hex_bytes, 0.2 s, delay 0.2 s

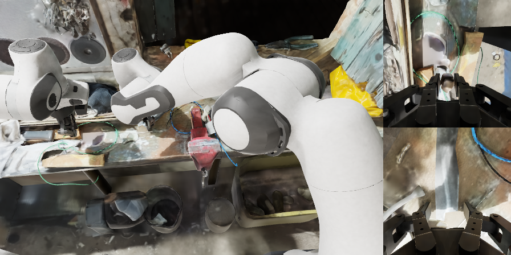R -183 782 535, 0 100 0, 68 0 -73, 52. L -386 671 431, -10 99 -2, 15 0 -99, 22. Camera 799, 0 84 55, 100 0 0

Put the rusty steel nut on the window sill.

8078D36D0800800800620800800800800800800FF5
